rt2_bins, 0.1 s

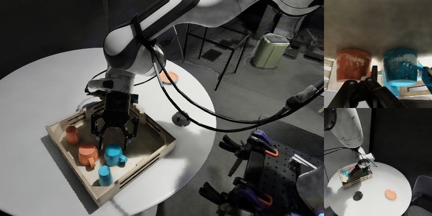R 581 182 34, -32 61 -72, -88 -47 0, 65. Camera 323 442 542, 30 -67 -68, -87 -48 10

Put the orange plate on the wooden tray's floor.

0 131 123 145 127 128 126 71
